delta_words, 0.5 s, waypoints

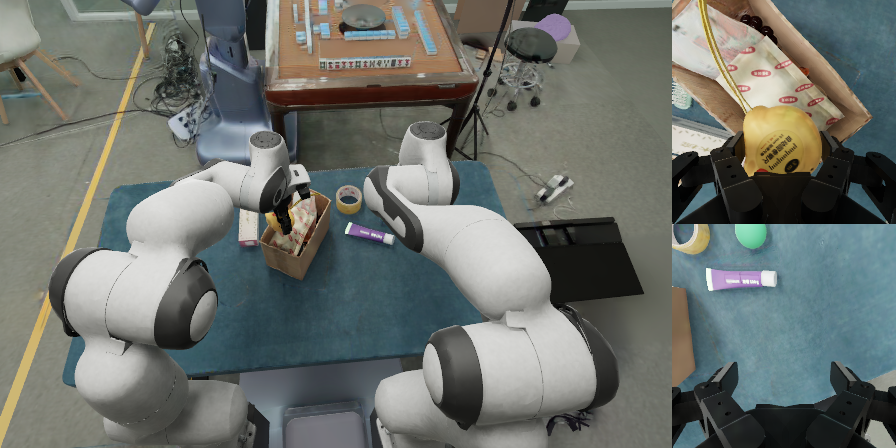R 182 862 576, 0 100 0, 93 0 -36, 85. L -147 937 633, 0 100 2, 38 2 -93, 66. Camera 1147, 1 83 55, 100 -1 0

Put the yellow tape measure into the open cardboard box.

L right 20 up 8 away 9 tipnear 1 cw 3 close 40
